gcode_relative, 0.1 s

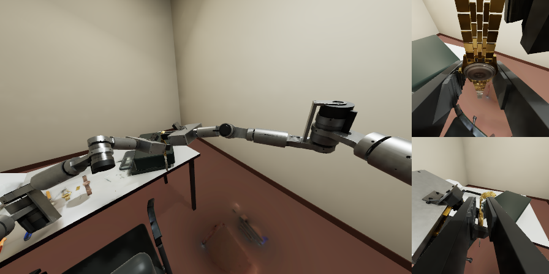R 679 183 381, 40 88 -27, 91 -42 0, 15. L 692 205 313, 78 -36 -51, -41 -91 1, 37. Base. Camera 121 0 648, 90 0 -44, 0 -100 0

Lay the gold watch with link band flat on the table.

T1 G91 G1 X-7.3 Y-18.4 Z13.3 A0.0 B0.0 C0.0 S30.2
T2 G91 G1 X-0.2 Y0.1 Z-0.4 A0.0 B0.0 C0.0 S0.0
